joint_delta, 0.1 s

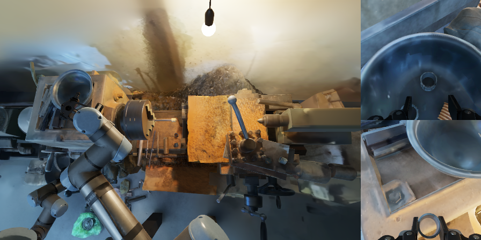R joints -46 -131 -46 -62 102 -18, 704 309 336, 23 50 -84, 90 -43 0, 29. L joints -25 -127 -119 -31 58 101, 463 575 -83, 45 -31 -84, -57 -82 0, 49. Camera 521 -160 1051, 24 11 -97, 3 -99 -11

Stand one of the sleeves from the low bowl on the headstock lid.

R504493511497498503471 L482485502525498478501
